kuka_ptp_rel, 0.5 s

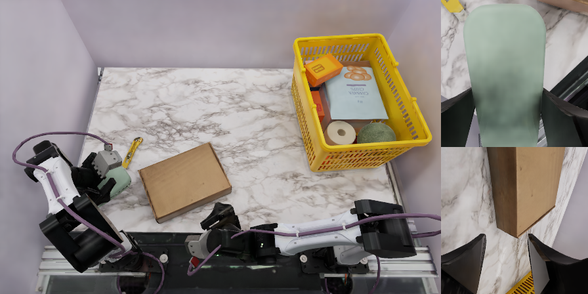R joints 89 88 47 -7 34 -45, 117 45 109, 56 55 -62, 60 25 76, 49. L joints 40 79 57 -69 29 91, 194 405 107, 28 -37 -88, -78 -63 2, 73. Camera -131 38 983, 48 0 -88, 0 -100 0

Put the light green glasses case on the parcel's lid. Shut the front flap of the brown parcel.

R: GRIP(50.1)
L: PTP_REL {A1 -19.50, A2 -4.43, A3 -0.16, A4 3.43, A5 -1.32, A6 -16.46}
L: GRIP(55.1)
